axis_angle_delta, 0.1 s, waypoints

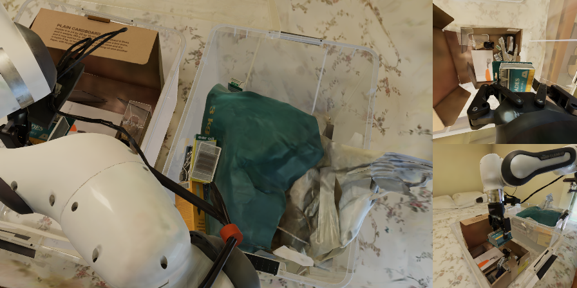R 464 554 190, -19 3 -98, -98 3 19, 81. Camera 267 132 958, 32 8 -94, 25 -97 0

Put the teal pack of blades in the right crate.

position: 2.3 -8.7 10.0; rotation: -0.97 -0.16 0.19 8.2; gripper: 4.1
